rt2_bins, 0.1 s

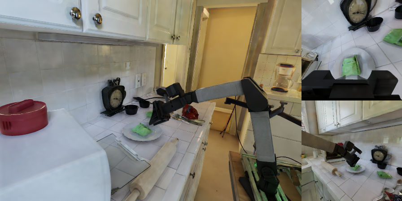R 461 -255 70, 76 -30 -58, -57 -72 -38, 39. Camera 492 520 450, -1 -95 -31, -100 0 6

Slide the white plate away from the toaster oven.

0 121 129 128 142 124 123 165
